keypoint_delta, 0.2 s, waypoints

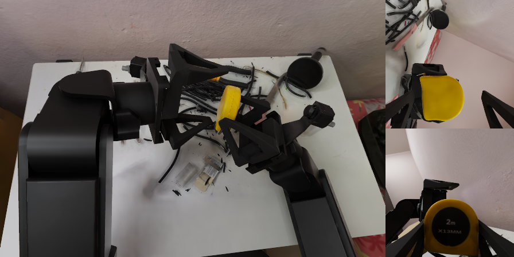R 84 297 143, -79 -45 41, 22 42 88, 62. L 55 287 157, 95 19 24, 8 -91 42, 90. Camera 459, 9 93 35, 100 -10 0

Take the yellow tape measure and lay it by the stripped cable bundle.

R500500500509518535491483464 L517499493503500497496508495
